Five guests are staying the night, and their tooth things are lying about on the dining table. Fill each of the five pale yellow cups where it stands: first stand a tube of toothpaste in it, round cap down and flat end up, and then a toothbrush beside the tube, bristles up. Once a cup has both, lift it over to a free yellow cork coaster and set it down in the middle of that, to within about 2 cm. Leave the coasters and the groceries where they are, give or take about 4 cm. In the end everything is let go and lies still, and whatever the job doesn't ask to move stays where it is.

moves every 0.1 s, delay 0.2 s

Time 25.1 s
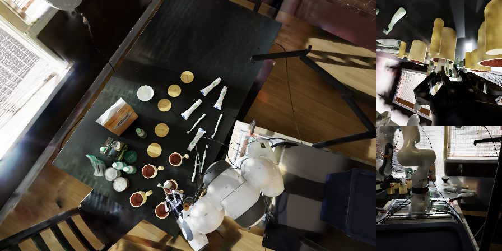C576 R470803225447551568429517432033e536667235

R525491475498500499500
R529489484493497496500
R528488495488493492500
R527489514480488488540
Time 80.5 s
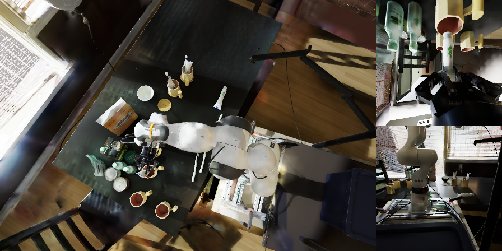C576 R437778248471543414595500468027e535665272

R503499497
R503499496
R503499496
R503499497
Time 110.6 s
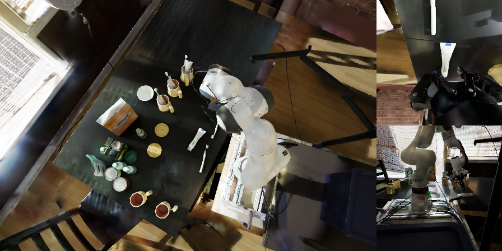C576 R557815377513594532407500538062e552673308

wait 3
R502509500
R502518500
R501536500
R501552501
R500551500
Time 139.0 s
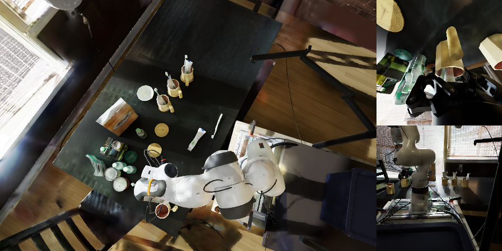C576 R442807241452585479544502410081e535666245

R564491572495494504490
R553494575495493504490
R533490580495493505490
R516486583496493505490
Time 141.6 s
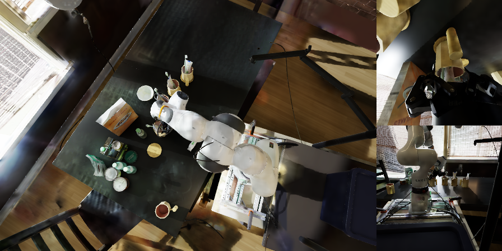C576 R451812322453582468555499416081e529673277

R500496497
R501497498
R502498499
R503499499
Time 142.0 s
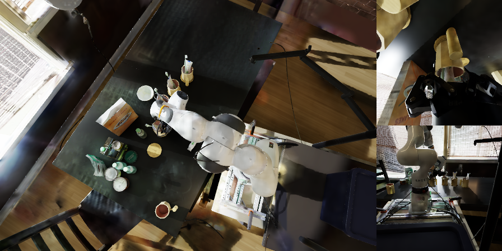C576 R450811321453582468555499416081e529673276

R503500499
R503500499
R502500499
hold
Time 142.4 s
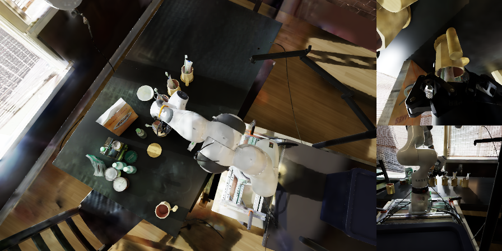C576 R450811321452582468555499416081e529672276

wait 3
R499503502
R498506504
R498508504
R498510504
R498510504
R498510504
R498509504501499500514
R498509504501499500508
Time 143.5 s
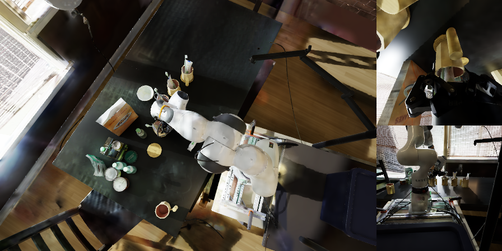C576 R451811321452582468554499416081e529672276

R498502504501499500508
R497495504
R499488504
R502482504
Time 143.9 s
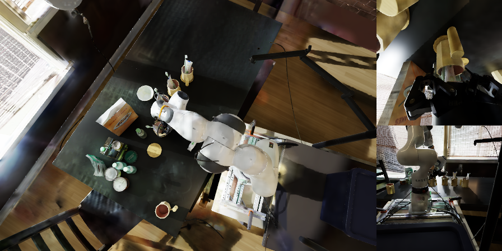C576 R451811321452582468554499416088e529672276

R513476502
R524471499
R548476492505499497500
R568482485509500494500
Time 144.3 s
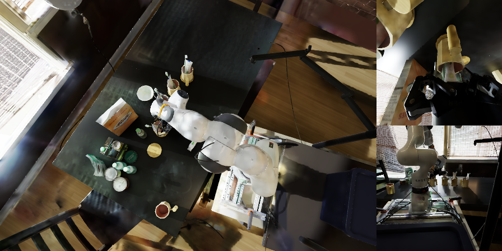C576 R451807324451582470554501416088e532670276

R587489478519495486473
R599494472526490479473
R602497467527483475476
R601500465524480474486
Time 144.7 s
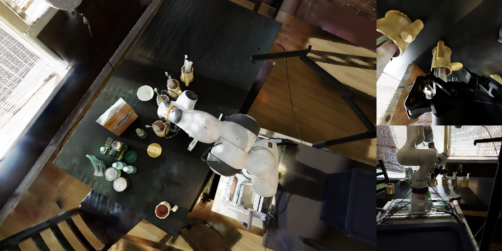C576 R471806323461590482556507418076e540662271

R596504469518478476500
R591508474513477478500
R576514479508481485500
R563518483504486490500e513494505
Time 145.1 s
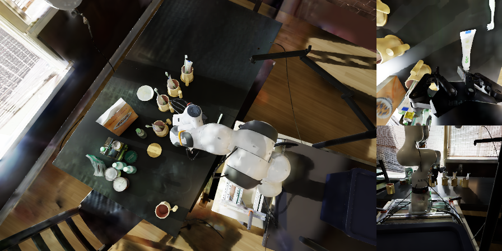C576 R500809316492600497575504434062e549655265

R540518488503491496500e502500508
R523516494502493499500
R510509500502495501500
R504504503502496501500
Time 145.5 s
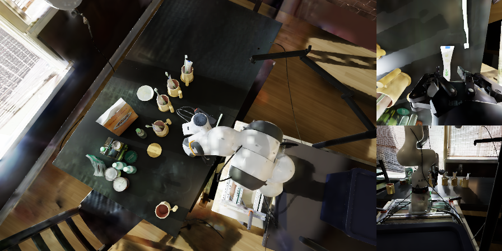C576 R516815310501600499581499442062e552653265

R501502504502497500500
R500501504502497500500
R499500503502497500500
R499500503502497500500
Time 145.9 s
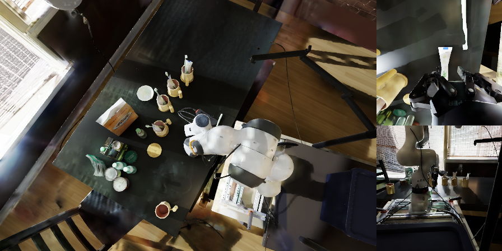C576 R517816310501600499582499443062e551654266

R500500503
R500501502
R501501502
hold
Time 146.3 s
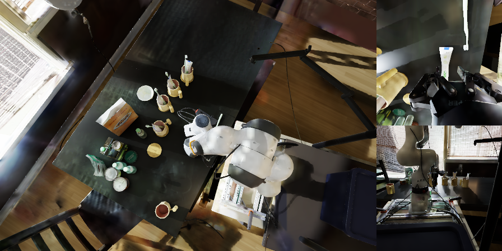C576 R517816311500600500583500444062e551654266

hold
hold
hold
hold
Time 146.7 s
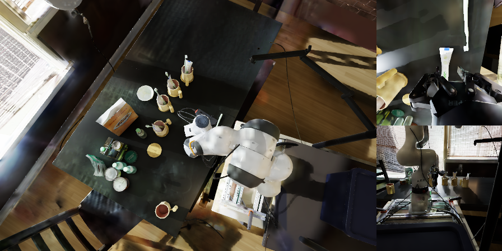C576 R517816311501600500583500445062e550654266

hold
hold
R499509500
R499518500
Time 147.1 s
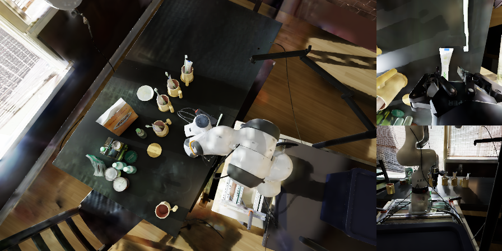C576 R517816312501600500583500445062e550655267

R499536501
R499550503
R499550504
R499545504
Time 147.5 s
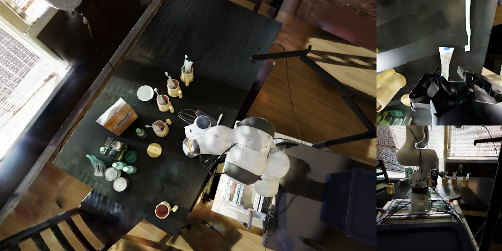C576 R517821310499600501584501445062e545658270

R497531504
R495518503
R494509502
R494503501
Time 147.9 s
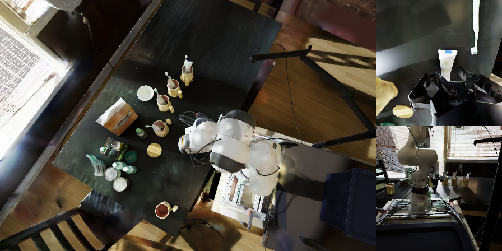C576 R518832311501600500584499446062e537665277

R496502501501502501460
R497502501501502501460
R499502501500501500460
R500502501500501500460
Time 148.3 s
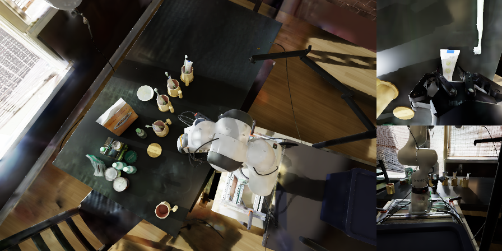C576 R517832311500600501583500445049e536666278

R501501501500500500462e501501505
R502501500500500500469
R502493500500500500469
R502486500500500500469
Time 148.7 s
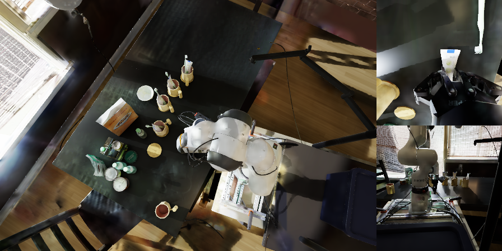C576 R516833311500600501583501444031e535667278

R498466495499499500490
R494447488498499501490
R480430465494492505490
R468421441490485508490
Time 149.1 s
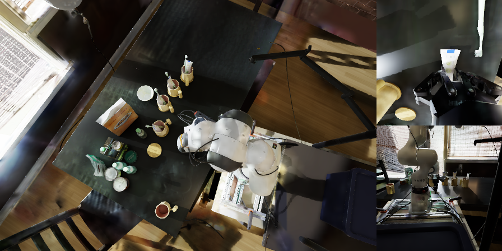C576 R516829316502600503584500446031e539663275

R462421422487473507490
R462424414486464505490
R465430412494459498490
R467436414503457492490
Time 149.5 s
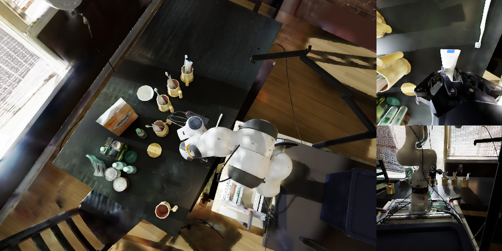C576 R502810303497600497595502470031e555653265

R470444418518461487490
R469449422530465486490
R470457430541472489490
R470463437547477493490
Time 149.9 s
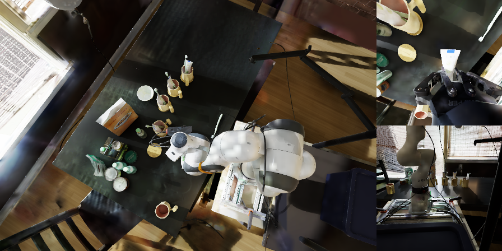C576 R490793278506599508599493515031e569647262

R469467443552480499490
R466471446553482504490
R463476445553481511470
R460479443551479517472
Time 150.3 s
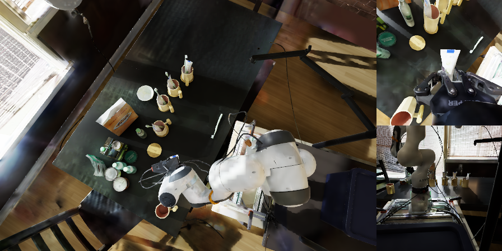C576 R483782258503584554591475533029e566649251

R458481440546475524472
R458481437540471529472
R459481436530467535490
R462480435522463538490
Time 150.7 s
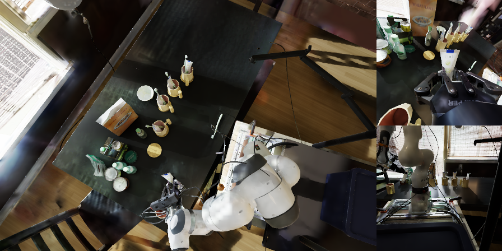C576 R474778239473550582584471545029e555655235

R464481431512462538490
R466481426504462536490
R471487430499470528490
R476491434497477522490
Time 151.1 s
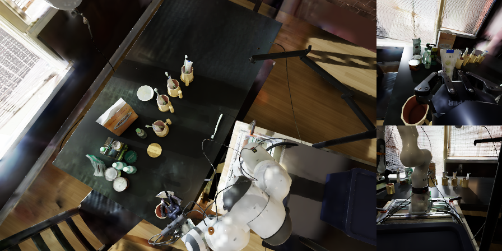C576 R464777219432521570569486571029e551662223

R481495450496486516490
R485498463497491513490
R489496476498495510490
R492492484498496509490e495507494
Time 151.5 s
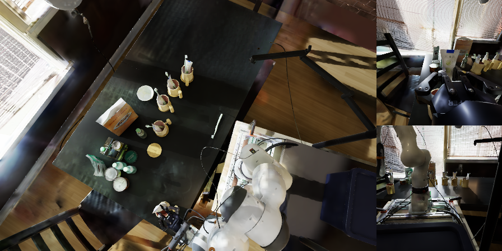C576 R459780204419514557557495582028e550667216

R494488488498496509490
R495486490498496508490
R495485492498497508490
R495485493498497508490
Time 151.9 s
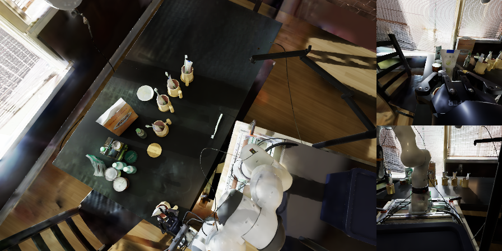C576 R458781202418512556556496583028e548669214

R496488495498498506490
R498493497499498504490
R499496499
R500498500
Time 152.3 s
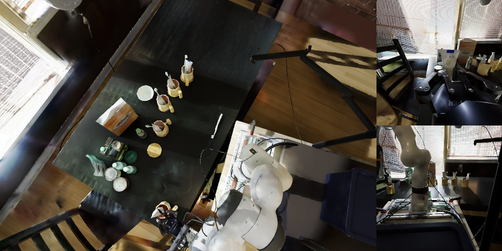C576 R457778201416509554554500584028e548669214

hold
hold
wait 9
R501499501500504500490
R501499501500508500490
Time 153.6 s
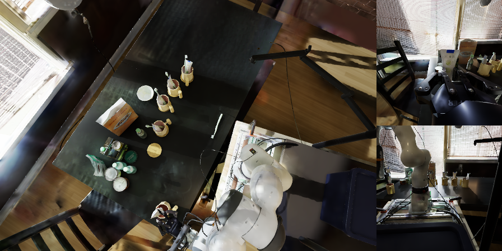C576 R457778201416508554554500584028e548669214

R502499502500516499490
R502501502499523499490
R501504500500522498490
R500508498501519498490
R499511498501513497490
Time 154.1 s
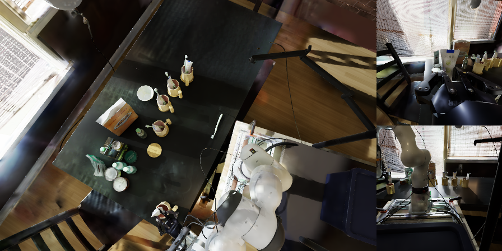C576 R458775202425508565566503575027e548671213

R500511498502509497490
R500509498502506497490
R501507498501505497490
R501506498501504497490
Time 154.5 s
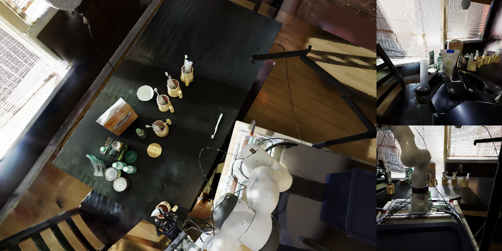C576 R458776202430508571571502570027e546674211

R501505498501504498490
R501504497501503498490
R500504497
R500503498
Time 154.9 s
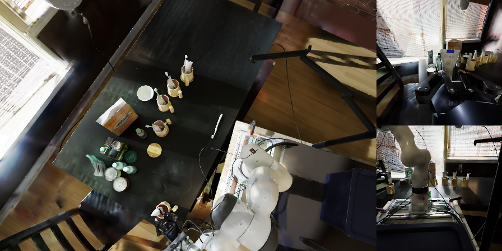C576 R458777202432508573573501568027e545675210

hold
hold
R501498500
R501498500
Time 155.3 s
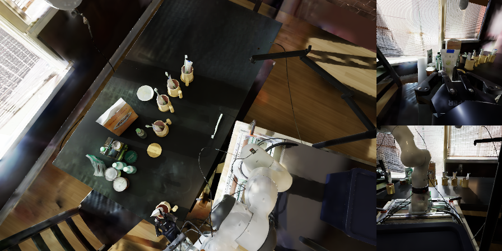C576 R458778202433509574574500567027e544676210

R501498500
R501498500
R501498500
R501498500
R501498500
R501498500
R500498501
R500498501
R500498501
R501502500
R503507498
R502521499
R501535500
R499552501
R496564502
R493564500
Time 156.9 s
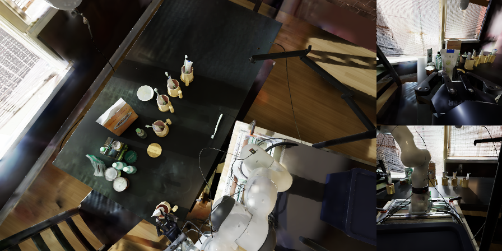C576 R459783202433508574574498567027e543679208

R491561498
R490548496498499502490
R490536494498499502490
R490524494497498502490
